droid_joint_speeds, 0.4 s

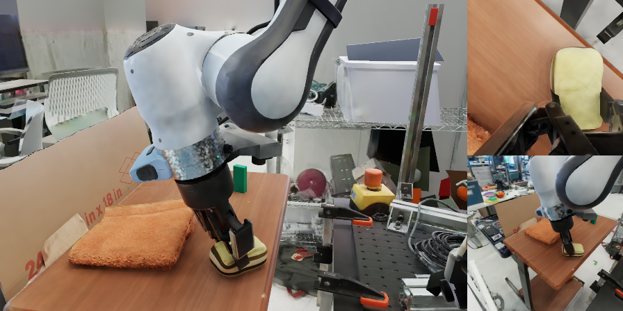R joints 16 32 7 -116 -17 128 -13, 482 169 26, -23 -25 -94, -74 68 0, 41. Camera 336 707 363, 25 -92 -30, -97 -26 0

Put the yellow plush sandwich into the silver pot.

[-0.01, -0.01, 0.00, 0.00, 0.01, -0.02, -0.02, 0.99]
